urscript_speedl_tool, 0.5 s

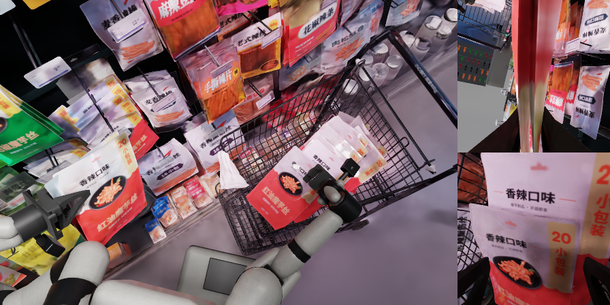R 179 1073 295, -8 85 53, 68 43 -59, 85. L -377 651 167, 58 52 63, -80 22 55, 17. Camera 1954, -10 93 35, 99 11 0

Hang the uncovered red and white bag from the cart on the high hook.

speedl(in_tool([-0.002, 0.004, 0.014, 0.00, 0.00, 0.00]), a=5) # right
rq_move(15) # right
speedl(in_tool([0.000, 0.000, 0.000, 0.00, 0.00, 0.00]), a=5) # left
rq_move(226) # left
